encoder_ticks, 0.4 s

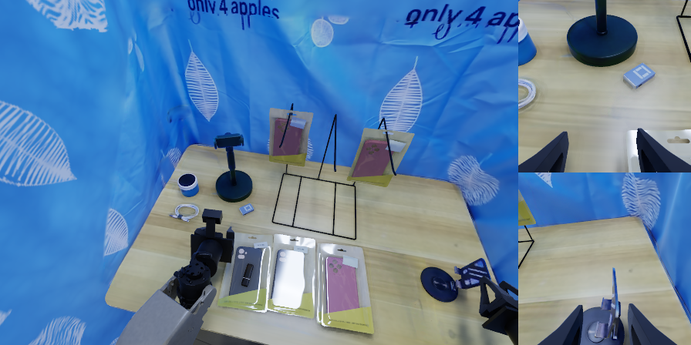R joints 44 -2 -29 134 -27 -24 4, 336 -434 149, 93 -20 -32, -25 -96 -12, 35. L joints -13 29 -20 -119 33 33 -28, 503 169 69, 86 -10 -51, -12 -99 -2, 53. Torso joints -345. Base. Camera 159 60 708, 66 0 -75, 1 -100 0
2548,2023,1720,3574,1746,1780,2096,35,1896,2373,1817,690,2429,2424,1735,53,-345,0,0,2048

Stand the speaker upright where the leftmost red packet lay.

2548,2023,1720,3574,1746,1780,2096,36,1940,2373,1847,747,2437,2396,1750,68,-345,0,0,2048
